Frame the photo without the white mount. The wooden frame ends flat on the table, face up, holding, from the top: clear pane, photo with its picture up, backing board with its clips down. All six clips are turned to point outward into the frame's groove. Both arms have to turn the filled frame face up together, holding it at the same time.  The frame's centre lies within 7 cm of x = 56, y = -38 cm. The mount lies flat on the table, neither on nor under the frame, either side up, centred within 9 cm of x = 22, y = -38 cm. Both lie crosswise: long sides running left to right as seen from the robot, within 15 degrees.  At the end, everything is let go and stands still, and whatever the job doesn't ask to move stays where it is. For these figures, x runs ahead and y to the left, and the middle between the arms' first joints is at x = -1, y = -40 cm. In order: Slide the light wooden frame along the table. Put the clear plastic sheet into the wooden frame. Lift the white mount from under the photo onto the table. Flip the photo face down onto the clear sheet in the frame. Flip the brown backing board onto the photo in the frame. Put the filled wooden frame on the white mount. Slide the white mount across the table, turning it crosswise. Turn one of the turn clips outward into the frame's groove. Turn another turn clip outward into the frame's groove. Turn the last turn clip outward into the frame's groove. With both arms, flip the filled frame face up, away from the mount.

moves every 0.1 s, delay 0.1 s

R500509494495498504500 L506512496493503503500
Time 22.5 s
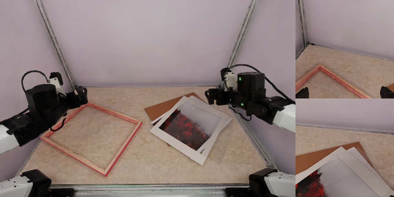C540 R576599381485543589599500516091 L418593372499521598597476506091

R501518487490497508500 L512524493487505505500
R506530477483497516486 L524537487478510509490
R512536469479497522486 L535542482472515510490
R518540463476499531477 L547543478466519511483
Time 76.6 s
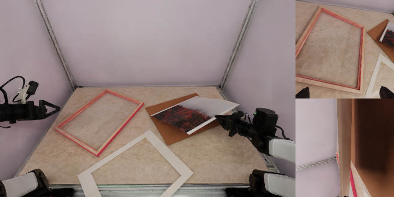C540 R580626370446529579509595472001 L399602353547557567588462471089

R482414515520494507499 L504488500505503499500
R482418513520493507499 L503489501504502499500
R483421511520493506499 L502490501503501500500
R484428508519493505499 L501492501
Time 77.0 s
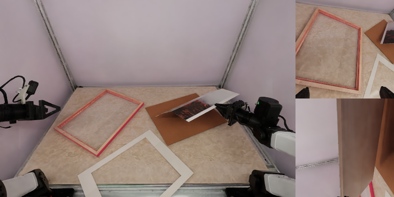C540 R578610375444518581502598479001 L400600353549555568587461468089

R484433507519493504499 L500494501
R486441504518493502499 L500497500
R487447502518493501499
R488452500517493500499
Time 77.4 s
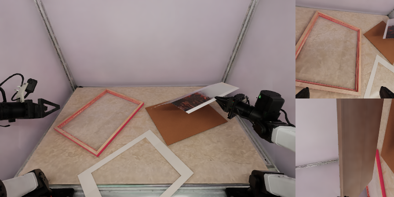C540 R576604377443514581499598482001 L400599353549554568587462467089

R488455499517493499499
R488456499516493499499
R488457499516493499499
R488457499516493499499
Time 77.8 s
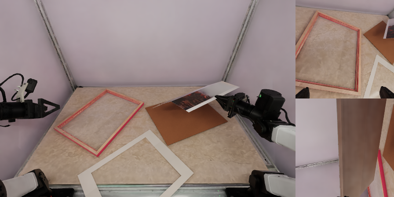C540 R576603377443513581499599483001 L400599353549554568587462467089

R488459498516493499499
R489462498515494499499
R492472497512496499499
R495483497508497500499
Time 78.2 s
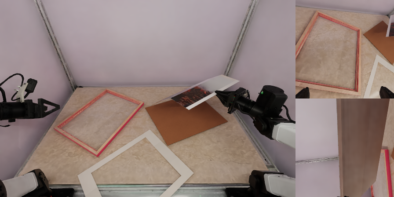C540 R575596378440507580499600491001 L400599353549554568587462467089

R498490498505499500499
R500494498503500500499
R501498499
hold
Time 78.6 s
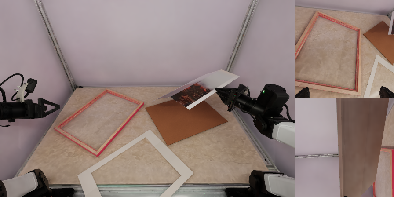C540 R574592377438502579500600497001 L400599353549554568587462467089

hold
R501503501
R501503501
R501503500
R500503500
R500503500
R500503500
R500503500
R500503500
R500503500
R500503500
R500503500
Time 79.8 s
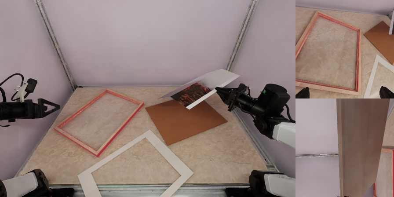C540 R574592377438502579500600498001 L400599353549554568587462467089

R500502500
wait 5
R497500501502499497499
R494500501504499494499
R488499503509498489499
R484497505513498484499
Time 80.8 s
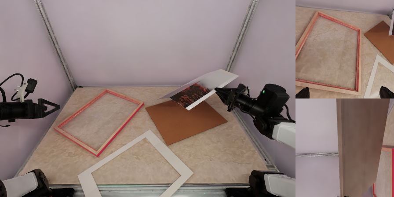C540 R572592377437502578501600498001 L400599353549554568587462468089

R479495509518498477499
R477491512523499473499
R472487514529499468499
R470486515533499465499
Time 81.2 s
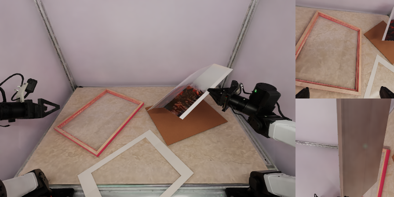C540 R564593377433504574519598512001 L400599353549554568587462468089

R469487516536499463499
R469486517539499462499
R469484517541499462499
R468483516542498463499
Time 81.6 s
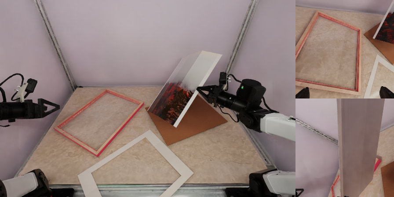C540 R551593380429507570549576542001 L400599353549554568587462468089

R467481516544498463499
R467481516544498464499
R466483516545498465499
R466483516545497466499
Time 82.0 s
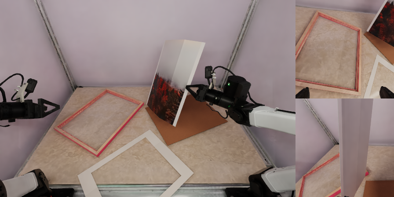C540 R541593382426507567563543565001 L400599353549554568587462468089

R466484516545497466499
R465484515545497467499
R464484514546497468499
R464486514546497468499
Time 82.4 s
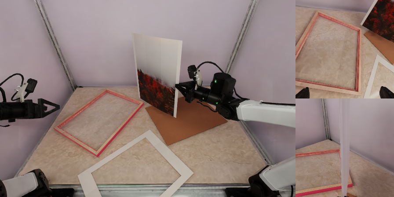C540 R529592385423507563563496577001 L400599353549554568587462468089

R464488515546497469499
R465489515546497470499
R465489515547496471499
R464490514547496471499
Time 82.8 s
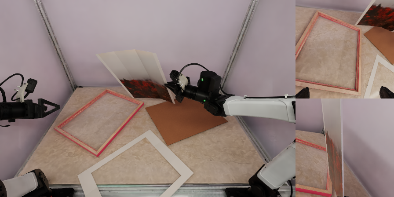C540 R517593388420507559549451572001 L400599353549554568587462468089

R463490514547496472499
R463491514547496472499
R463492514545496475499
R464493514543496476499
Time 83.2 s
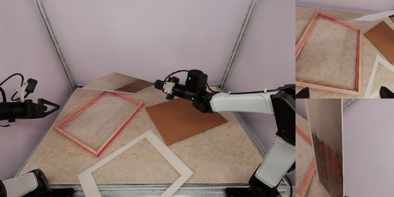C540 R504594391416506554522413544001 L400599353549554568587462468089

R463495514538496480499
R463495513534496483499
R463497513528496487499
R463499513522496490499
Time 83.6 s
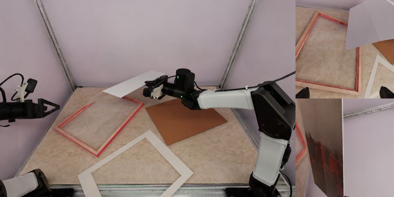C540 R492594394414504550504401515001 L400599353549554568587462468089

R465500512516499495499
R466500511512502499499
R463506506509503501499
R459508503509503503499
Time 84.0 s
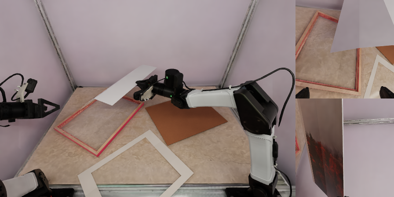C540 R481597396413503548499400504001 L400599353549554568587462468089

R458511499508503505499
R458513497508503506499
R460514495508503507499
R462514495508503507499
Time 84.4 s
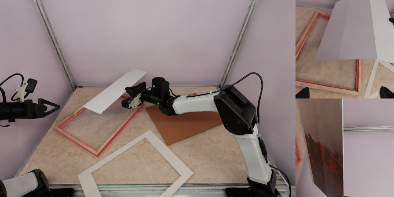C540 R469605394412502548499400501001 L400599353549554568587462468089

R466513495507503507499
R470512495507502507499
R476509497506502507499
R482507499506502506499
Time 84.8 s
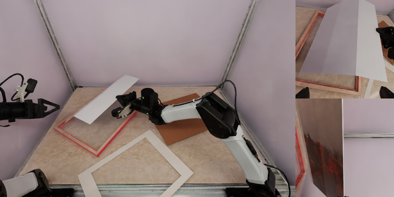C540 R457615390412499547501400499001 L400599353549554568587462468089

R488505501505502506499
R492503501505502505499
R495499502504502505499
R497498503504502504499
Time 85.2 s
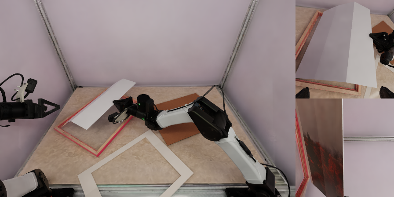C540 R453621388412497547502400497001 L400599353549554568587462468089

R498494503504501504499
R498491504504501504499
R499491503503501504499
R499491503503501504499
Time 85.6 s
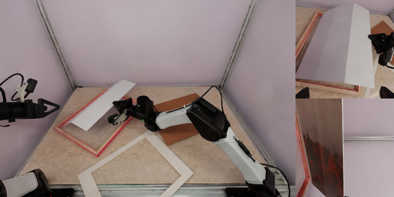C540 R453621388412497547502400497001 L400599353549554568587462468089

R499492503503501504499
R499492503503501504499
R499493503503501503499
R500496502502501502499
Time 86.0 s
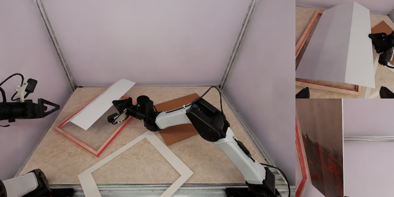C540 R452620389412494548504400495001 L400599353549554568587462468089

R500497502
hold
hold
hold
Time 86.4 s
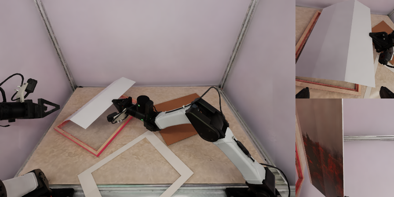C540 R452619389413492548506400494001 L400599353549554568587462468089

R500502500
R500502500
R500502500
R500502500
R500502500
R500502500
R500502500
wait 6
R501506501
R502510501
R503515502
R504517502500501500499
R504518502
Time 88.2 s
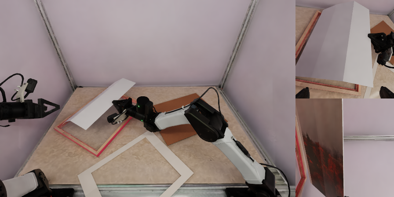C540 R452622389413493548505400494001 L400599353549554568587462468089

R505518502
R505519501
R505519501
R505519501
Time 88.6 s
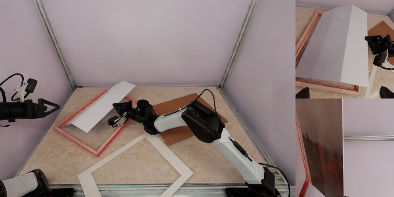C540 R452627389413493548505400494001 L400599353549554568587462468089

R505520501
R505520501
R506520501
R504515498
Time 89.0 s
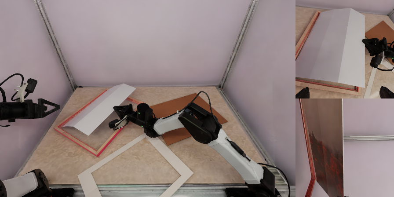C540 R452633389413493548505400494001 L400599353549554568587462468089

R502509495
R501505493
R499503490
R498506487499500500499
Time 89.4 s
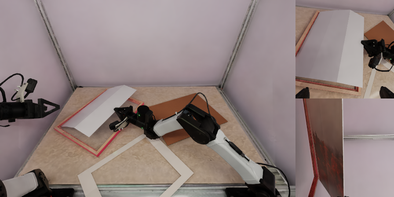C540 R452634389413492549505400494001 L400599353549554568587462468089

R498509485498500498499
R503515487495500494499
R507519489492500490499
R511518492490500487499
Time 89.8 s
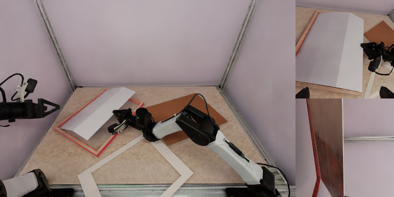C540 R452639386413497549502400496001 L400599353549554568587462468089

R511511491489500485499
R510502492489500486499
R509496494490500487499
R507500496490500488499
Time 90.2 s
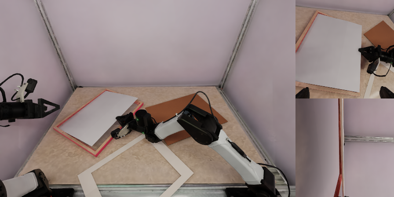C540 R454646384414515549486401506001 L400599353549554568587462468089

R506508497490500487499
R505513499490500487499
R503511501491500487499
R501498502494499492499
